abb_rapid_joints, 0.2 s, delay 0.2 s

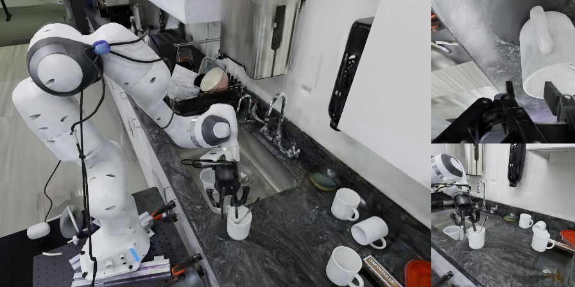R joints -9 -17 6 -159 -41 124 135, 312 -136 242, -20 -56 -81, 93 -36 2, 36. Camera 17 -608 949, 36 71 -61, 89 -45 1
MoveAbsJ [-9.3,-16.9,6.0,-159.3,-40.6,124.2,135.4], vmax, fine, tool0;
g_MoveTo 35.6;

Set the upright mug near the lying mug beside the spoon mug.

MoveAbsJ [-6.0,-29.0,6.5,-152.7,-32.0,107.5,123.3], vmax, fine, tool0;
